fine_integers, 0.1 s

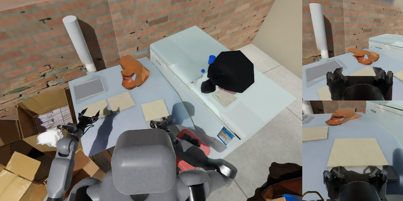R 542 -115 14, 81 17 -56, 21 -98 0, 88. L 536 313 218, 92 -28 -26, -28 -96 2, 88. Camera -93 -50 1184, 57 -2 -82, -6 -100 -2
54175,-11493,1367,-26792,-2779,-14134,8780,53643,31269,21791,23369,-3174,17781,8780

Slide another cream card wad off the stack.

59137,-10131,1306,-27302,-1396,-14406,8780,53643,31269,21791,23369,-3174,17781,8780
